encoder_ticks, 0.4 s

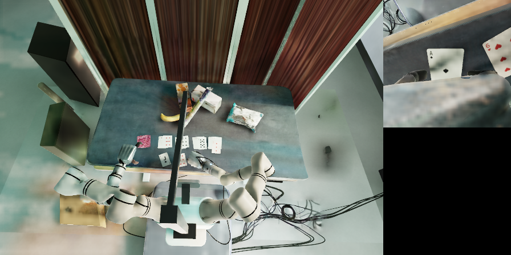R joints 50 -97 3 -95 -60 42 -87, 338 -48 14, 15 -7 -99, 36 93 -1, 68, tips -24 82 139, -31 139 144, -31 81 87, -46 85 74, -65 86 72. L joints -22 -67 17 -111 80 91 32, 324 295 161, 30 -44 -85, 90 -18 41, 100, tips 8 67 148, 18 157 145, 23 83 92, 38 90 76, 56 92 67. Camera -116 -47 1329, 47 3 -88, 3 -100 -2
2615,940,2082,968,1365,2529,1064,68,-24,82,139,-31,139,144,-31,81,87,-46,85,74,-65,86,72,1798,1287,2241,782,2961,3084,2408,100,8,67,148,18,157,145,23,83,92,38,90,76,56,92,67

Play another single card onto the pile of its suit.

2609,930,2079,983,1354,2526,1073,55,-23,85,136,-31,134,144,-31,81,87,-46,85,74,-65,86,72,1798,1287,2241,782,2961,3084,2408,100,8,67,148,18,157,145,23,83,92,38,90,76,56,92,67
